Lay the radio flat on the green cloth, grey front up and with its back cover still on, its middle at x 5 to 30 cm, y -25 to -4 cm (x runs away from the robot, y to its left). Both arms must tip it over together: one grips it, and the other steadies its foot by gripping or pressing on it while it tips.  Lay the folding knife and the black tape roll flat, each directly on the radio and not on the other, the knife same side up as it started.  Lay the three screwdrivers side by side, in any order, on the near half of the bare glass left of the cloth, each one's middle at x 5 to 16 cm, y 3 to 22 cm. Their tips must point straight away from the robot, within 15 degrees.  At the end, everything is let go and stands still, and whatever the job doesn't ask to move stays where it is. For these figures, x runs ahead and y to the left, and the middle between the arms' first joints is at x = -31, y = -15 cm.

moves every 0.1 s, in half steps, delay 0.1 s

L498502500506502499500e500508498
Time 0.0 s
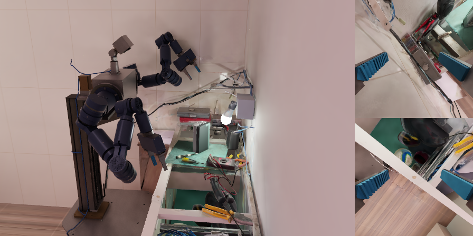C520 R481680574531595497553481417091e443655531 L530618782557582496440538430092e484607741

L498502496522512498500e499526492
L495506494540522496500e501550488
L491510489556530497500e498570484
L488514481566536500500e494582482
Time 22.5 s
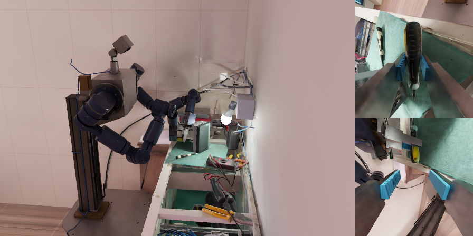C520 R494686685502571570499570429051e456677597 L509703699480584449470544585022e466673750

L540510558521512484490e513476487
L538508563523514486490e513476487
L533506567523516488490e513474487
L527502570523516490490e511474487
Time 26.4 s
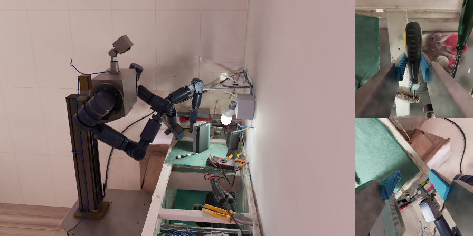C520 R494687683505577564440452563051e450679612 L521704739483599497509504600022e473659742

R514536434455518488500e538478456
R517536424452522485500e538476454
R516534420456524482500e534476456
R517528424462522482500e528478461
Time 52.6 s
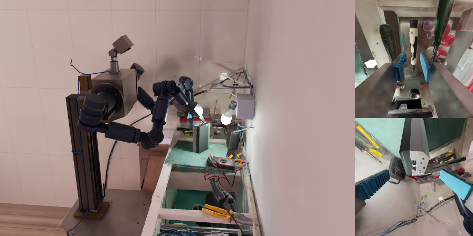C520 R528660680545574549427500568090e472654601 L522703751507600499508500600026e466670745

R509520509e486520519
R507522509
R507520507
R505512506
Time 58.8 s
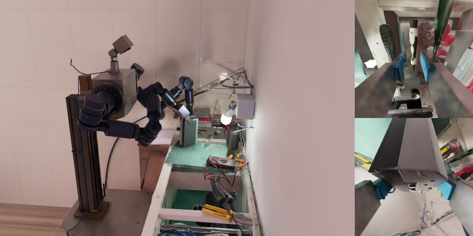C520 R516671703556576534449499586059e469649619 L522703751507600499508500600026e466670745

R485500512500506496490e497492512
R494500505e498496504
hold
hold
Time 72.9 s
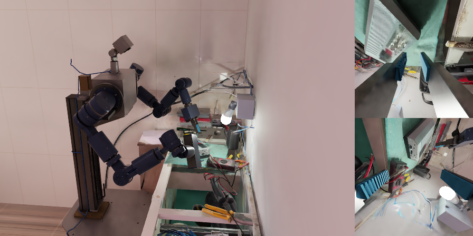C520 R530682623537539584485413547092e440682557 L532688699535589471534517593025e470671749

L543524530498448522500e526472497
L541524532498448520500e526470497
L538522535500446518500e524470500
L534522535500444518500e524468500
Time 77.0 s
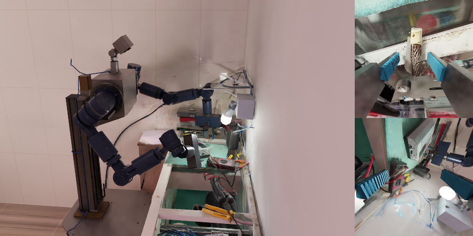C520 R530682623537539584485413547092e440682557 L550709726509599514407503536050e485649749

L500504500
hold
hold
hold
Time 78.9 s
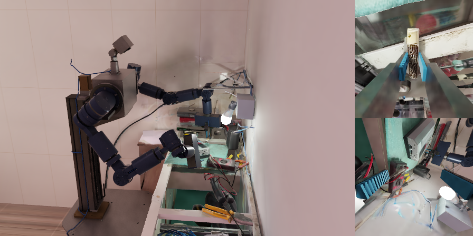C520 R530682623537539584485413547092e440682557 L550708726509599514407503536018e485648749

L500476498
L500476496
L500486498
hold
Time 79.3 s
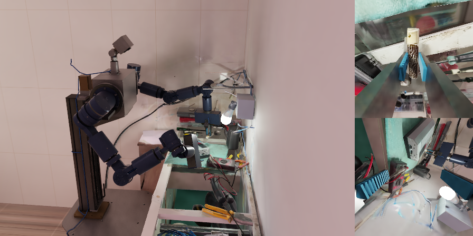C520 R530682623537539584485413547092e440682557 L550703726509599514407503536018e486646748

hold
hold
L500498496498504500490e500500500
L500490484498514498490e500500500
L501482468496526498490e500500500
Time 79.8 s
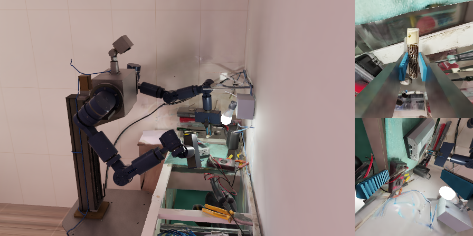C520 R530682623537539584485413547092e440682557 L550702724510599513409504540018e486646748

L498474454494540497490e502500500
L494466442493552495490e500504500
L485466433495560494490e502500498
L475464428495568494490e502502500
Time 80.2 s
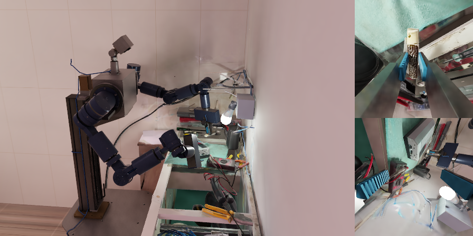C520 R530682623537539584485413547092e440682557 L549696712517599504431509572018e486647748

L465466425497576494490e502502500
L457470428501578494490e502500500
L445476433503580494490e504500502
L438484442506578495490e504502504
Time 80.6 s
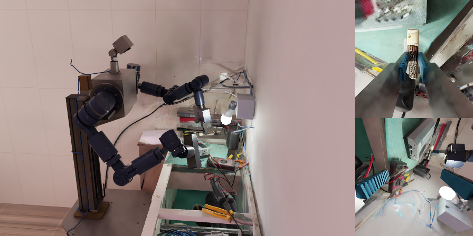C520 R530682623537539584485413547092e440682557 L541690698520598494478511597018e487647748

L437492452508572497490e502500502
L440496462508566497490e502502502
L447500475506554497490e502504504
L458504484504540500490e502502504
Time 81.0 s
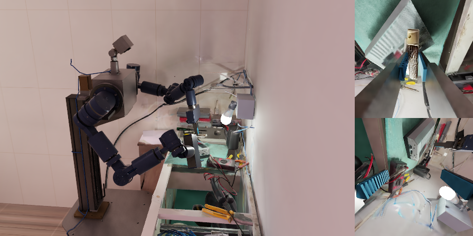C520 R530682623537539584485413547092e440682557 L527688688517598489531505595018e487647749

L475504492504522500490e502500502
L492500497502508500490e500498500
hold
hold
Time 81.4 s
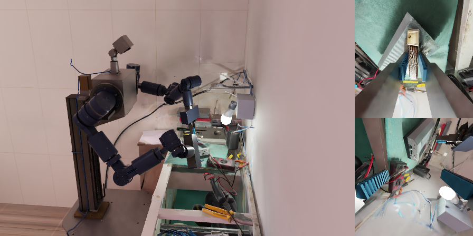C520 R530682623537539584485413547092e440682557 L523688687516598489545503589018e488648749

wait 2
L500504500
L500508500
L500510500
L500508500
L500508500
L500508500
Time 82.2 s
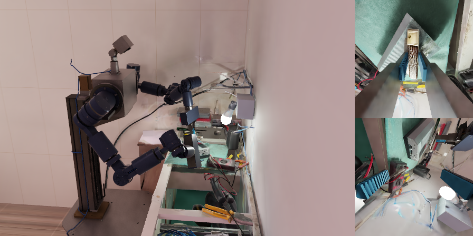C520 R530682623537539584485413547092e440682557 L523690687515598489545503589018e487648750

L500504500
L500504500
L500506500
L500506500
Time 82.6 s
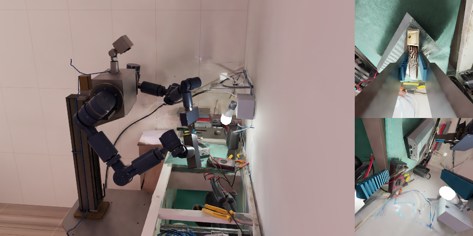C520 R530682623537539584485413547092e440682557 L523691686515598489545503589018e487649750

L500504500
L500504500
L500504500
L500504500
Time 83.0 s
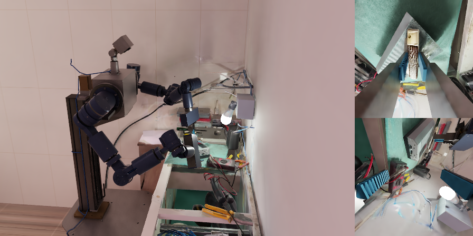C520 R530682623537539584485413547092e440682557 L522692686515598489545503589018e487650750

L500506500
L500506500
L500504500
L500504500
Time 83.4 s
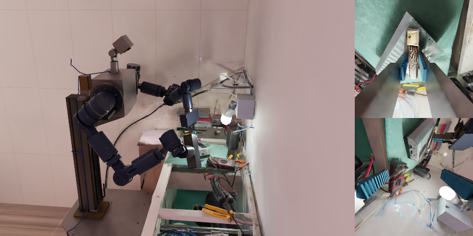C520 R530682623537539584485413547092e440682557 L522693686515598489545503589018e487650750

hold
hold
hold
hold
L500502502500500500522
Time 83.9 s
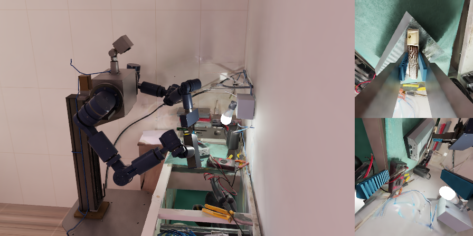C520 R530682623537539584485413547092e440682557 L522693686515598489545503589018e487651750

L500500502500500500522
L500500500500500500513
hold
hold
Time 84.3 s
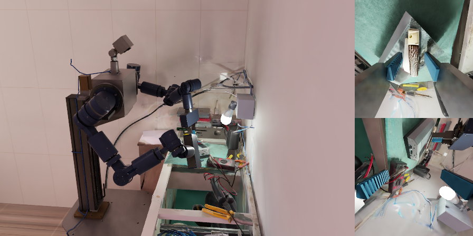C520 R530682623537539584485413547092e440682557 L522693687515598489545503589040e487651750

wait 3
L500492500
L500484500
L500482500
L500480500
L500480500
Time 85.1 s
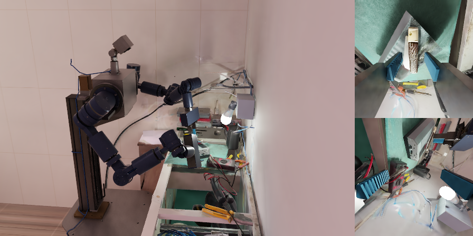C520 R530682623537539584485413547092e440682557 L523691687516598488545503589040e487649750

L500480500
L500488500
hold
hold
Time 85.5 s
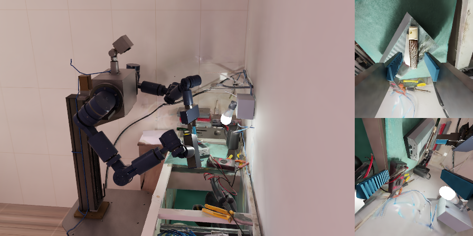C520 R530682623537539584485413547092e440682557 L523687687516598488545503589040e488647749

hold
L504498498498500498500e498502500
L511496491494502497500e494510499
L525494486487504493500e490520499
L541488488483502488500e486530501
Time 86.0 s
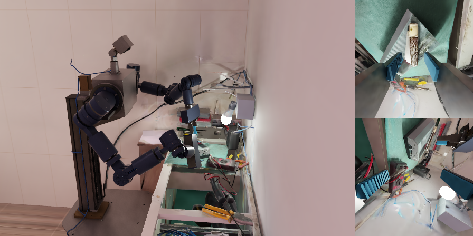C520 R530682623537539584485413547092e440682557 L525686685518597485547505588040e487649749

L558486496480500484500e480536502
L573486511480498482500e476540502
L586490536484492481500e474542503
L595500565488484481500e470544505
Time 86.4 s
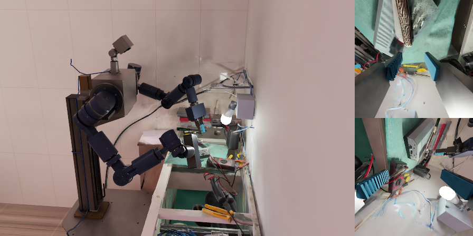C520 R530682623537539584485413547092e440682557 L539683686530591471548511587040e482656750

L598516597492478483500e469546507
L591532630499476486500e469544509
L577548651507474489500e469540511
L558560661511472493500e471538511
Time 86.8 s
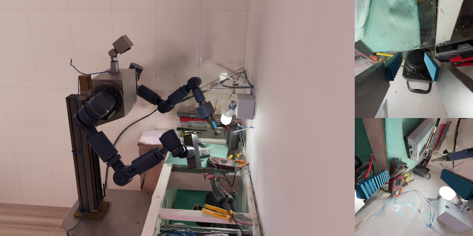C520 R530682623537539584485413547092e440682557 L559686710546585475536509593040e476665751

L536564659514474499500e473532511
L516562643514478503500e477524508
L503550610512484503500e482520506
L498532564508490501500e488512503
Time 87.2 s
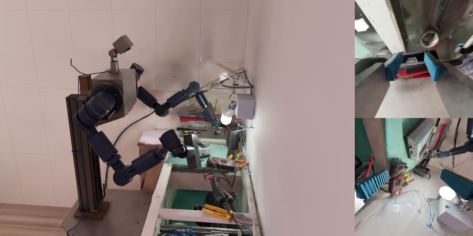C520 R530682623537539584485413547092e440682557 L566699742550586492519498598040e471671753

L498512522e496504502
L500502504
hold
hold
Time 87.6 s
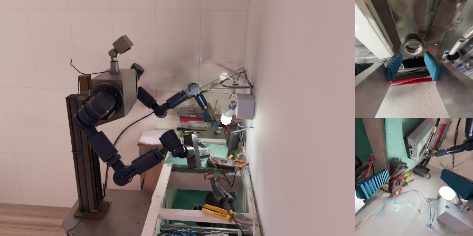C520 R530682623537539584485413547092e440682557 L566702748550586496516496599040e470673754

hold
L500506500500500500521
L500512500500500500521
L500512502500500500505
L500510500
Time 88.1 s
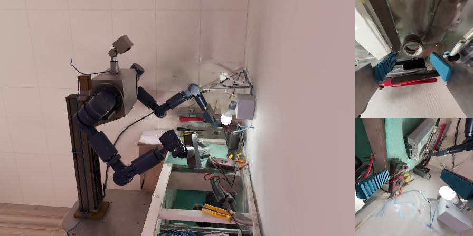C520 R530682623537539584485413547092e440682557 L566703748550586496515495599061e469673754

L500510500
L500510500
L502508500
L502506500
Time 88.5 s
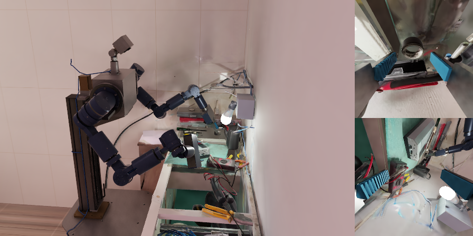C520 R530682623537539584485413547092e440682557 L567705748550586496516495599061e469674754

L500506500
L500506500
L500506500
L500504500
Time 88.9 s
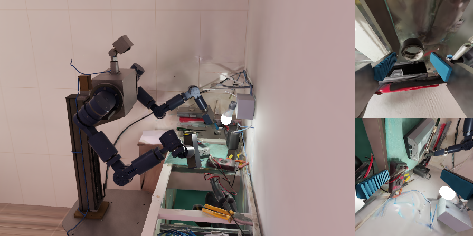C520 R530682623537539584485413547092e440682557 L567706748551586496516495599061e468674754

L502504500
L502506500
L500504500
L500504500
